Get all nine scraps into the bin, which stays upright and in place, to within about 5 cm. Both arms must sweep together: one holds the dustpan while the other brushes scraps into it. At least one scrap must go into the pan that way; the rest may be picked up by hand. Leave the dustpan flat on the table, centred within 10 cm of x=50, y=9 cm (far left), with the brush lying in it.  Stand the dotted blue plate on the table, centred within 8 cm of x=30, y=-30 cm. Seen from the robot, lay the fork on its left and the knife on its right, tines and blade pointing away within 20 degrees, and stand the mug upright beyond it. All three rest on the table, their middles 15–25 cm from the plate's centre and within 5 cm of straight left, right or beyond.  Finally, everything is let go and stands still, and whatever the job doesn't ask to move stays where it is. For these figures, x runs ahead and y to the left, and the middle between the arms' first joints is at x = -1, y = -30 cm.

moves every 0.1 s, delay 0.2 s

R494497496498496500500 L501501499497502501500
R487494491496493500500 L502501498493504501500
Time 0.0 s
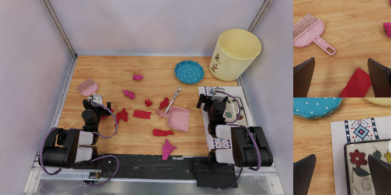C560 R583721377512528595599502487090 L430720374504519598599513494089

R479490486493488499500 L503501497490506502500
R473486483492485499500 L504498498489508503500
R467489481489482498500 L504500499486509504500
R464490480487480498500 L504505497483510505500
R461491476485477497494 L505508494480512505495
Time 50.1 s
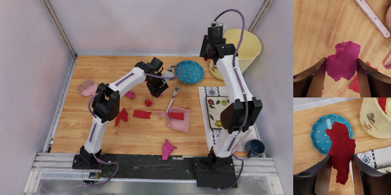C560 R578667416519558579597501476034 L513721384543590510531496405050

R570486535510498496500 L544476424503522501500
R564492532510500497500 L537485433503520501500
R559484533513500497500 L532493443502517501500
R550474532516500497500 L518508465502511500500
R543469530516500496500 L508523483501507500500
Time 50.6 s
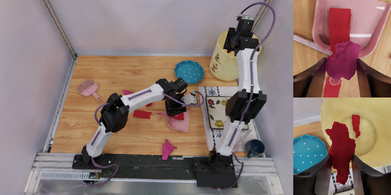C560 R609670428524556579596499471034 L534721353540592498501497400050

R533466524516500496500 L500525498501503499500
R526465521515499496500 L498521507502501498500
R513464514513498496500 L501505509503501496500
R504461510512497496500 L503491509503501494500
R497459506511497496500 L500489508503501496500
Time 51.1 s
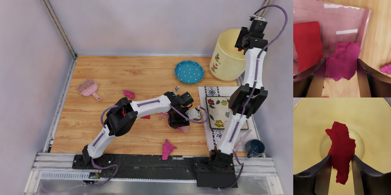C560 R627675436529552580594500466034 L537734344536593493493496400050

R494459504511497497500 L497488506502501497500
R494460504511497497500 L497487506502501497500
R494463503510497497500 L497486506501501497500
R495465503509497497500 L497486505
R496468502508498497500 L498484505501500497500
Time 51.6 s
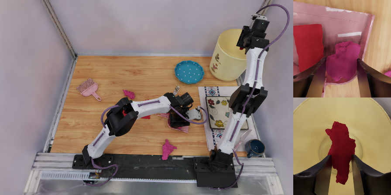C560 R629673438529550582594500466034 L538735344537593495493497400050

R496476500506499498500 L499485504
R497488499503499499500 L500485501
R497496497 L501488499
R498498496 L500493498
R498499497 L499499497
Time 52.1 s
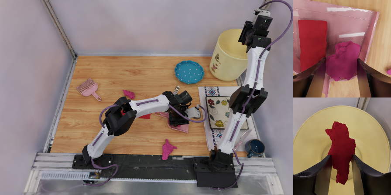C560 R629666439529543586595500468034 L538733346539592496493499400050

R499501498 L499503497
R500503499 L499503497
R501504500 L499503498
R500504500 L499503498
L500503499
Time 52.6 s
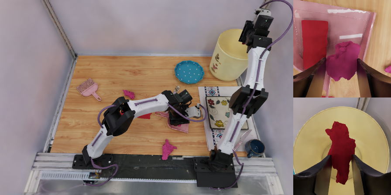C560 R628664438528542586595500468034 L538731346540591496493499400050

L500503500
L500503500
L500503500
L500502500
L500503500
L500502500
L500502500
L500502500
L500502500
R500500500500500500530 L500502500500500500516
R500499500500500500530 L500501500500500500516
R483500494498499500524 L499489499500500500514
R466500488497497501500 L497476498
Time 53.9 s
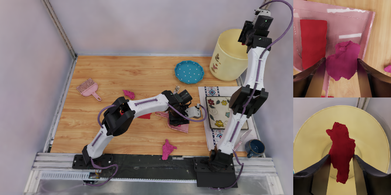C560 R628665438528543586595500468039 L538731346540592496492499400051

R440500479495495501500 L496466498
R421491474496493501500 L498455499
R413490471497493500500 L501452500502500497500
R415495469496494500500 L500453500502500497500
R423514467493495500500 L487460501502496496500
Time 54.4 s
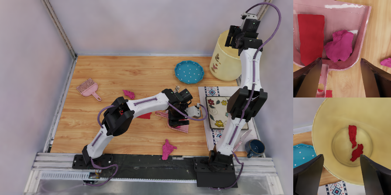C560 R609668432520551584597499477063 L536728345537593494492497400065

R429528467491495500500 L474466503502493495500
R434543465488495500500 L456471506503488493500
R436547465488495499500 L445474510503483491500
R437547466489494499500 L439476515505479488495
R437545466490494499500 L437476518506476486495
